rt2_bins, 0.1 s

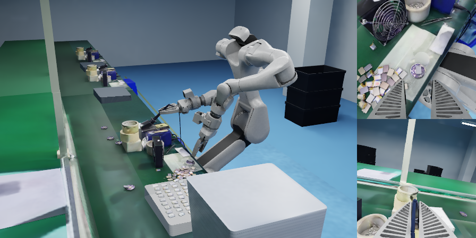R 391 -189 196, 99 -4 -16, -1 -98 18, 13. L 309 166 79, 22 -32 -92, -82 -57 0, 59. Camera 973 1684 865, -32 -88 -34, -94 35 0

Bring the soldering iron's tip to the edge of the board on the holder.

0 128 128 128 128 128 128 255 128 128 128 128 128 128 127
